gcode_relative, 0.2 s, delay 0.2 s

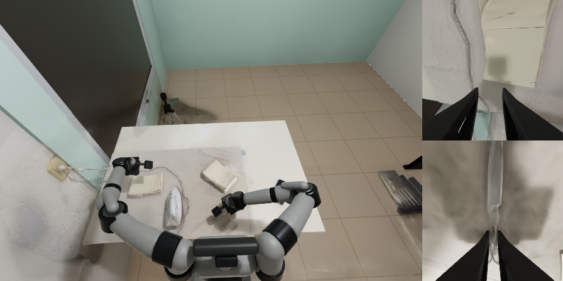R 274 -62 13, -2 0 -100, 88 47 -1, 11. L 469 466 143, 14 9 -99, -99 -4 -14, 31. Camera -100 25 1129, 62 0 -79, -3 -100 -3

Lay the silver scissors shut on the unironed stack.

T1 G91 G1 X1.8 Y0.4 Z12.2 A0.1 B-0.2 C0.0 S0.0
T2 G91 G1 X0.0 Y0.0 Z0.0 A0.0 B0.0 C0.0 S31.9
